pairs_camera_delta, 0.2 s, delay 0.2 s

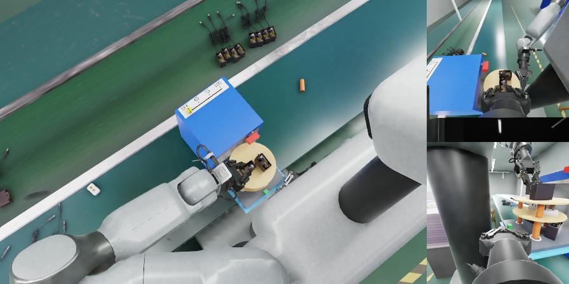R 189 189 1151, -86 50 9, -47 -85 24, 0. L 104 80 1048, 52 -14 84, 58 79 -23, 26. Camera 1242, 1 -28 -96

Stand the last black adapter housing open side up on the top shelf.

R: rotation rx=-0.1 ry=+0.1 rz=-0.1 | L: position x=+0 y=+3 z=+8 rotation rx=-0.1 ry=-0.1 rz=-0.1 grip=-9
